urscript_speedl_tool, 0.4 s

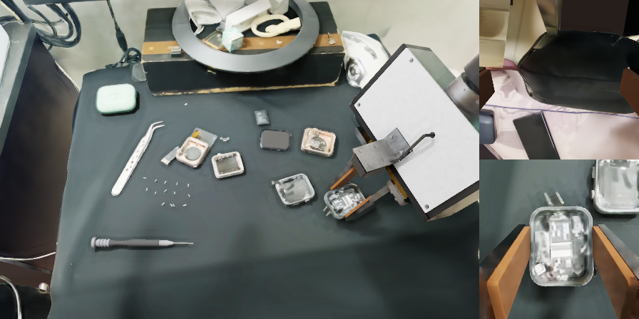R 127 397 179, -40 91 -14, -35 0 94, 34. L -434 352 33, -7 96 28, 98 1 20, 74. Camera 433, 0 87 50, 100 0 0

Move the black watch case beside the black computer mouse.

speedl(in_tool([-0.011, -0.001, 0.026, 0.01, 0.00, 0.03]), a=5) # right
rq_move(173) # right
speedl(in_tool([0.000, 0.000, 0.000, 0.00, 0.00, 0.00]), a=5) # left
rq_move(0) # left
